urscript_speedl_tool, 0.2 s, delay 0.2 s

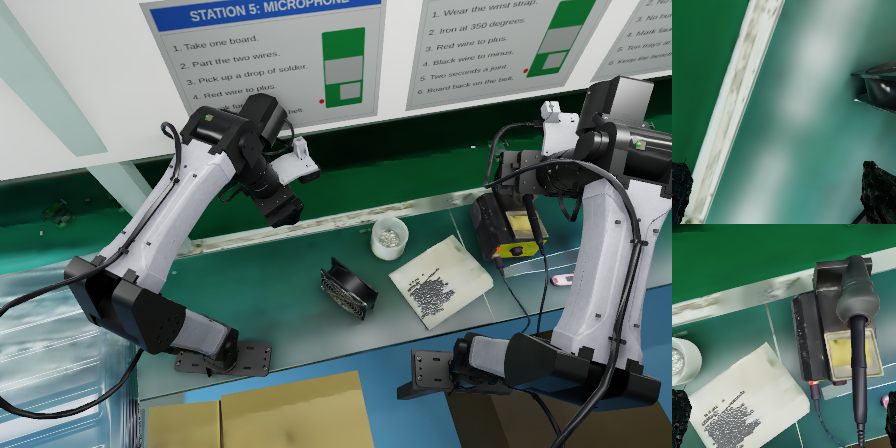R 328 512 364, 4 86 50, 100 -1 -7, 94. L -104 602 367, 23 97 12, 54 -3 -84, 81. Camera 824, 0 88 48, 100 0 0

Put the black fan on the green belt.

speedl(in_tool([0.000, 0.000, 0.000, 0.00, 0.00, 0.00]), a=5) # right
rq_move(0) # right
speedl(in_tool([0.016, 0.047, 0.053, -0.35, 0.04, 0.66]), a=5) # left
rq_move(39) # left
